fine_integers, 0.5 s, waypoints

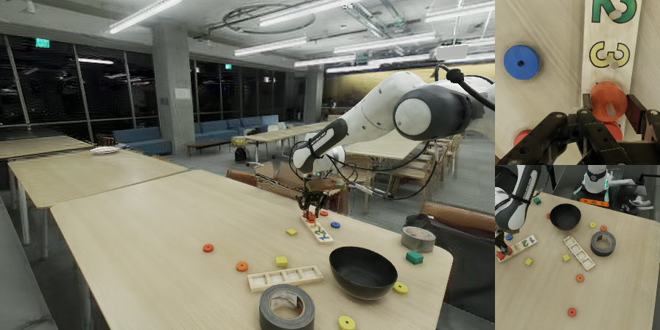R 649 -271 40, -2 0 -100, 59 81 -1, 36. Camera 189 554 508, 69 -68 -26, -71 -71 -1
64851,-27112,4041,-9751,-29685,118,3586

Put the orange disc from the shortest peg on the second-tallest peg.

65223,-27116,3344,-9855,-29997,87,1961
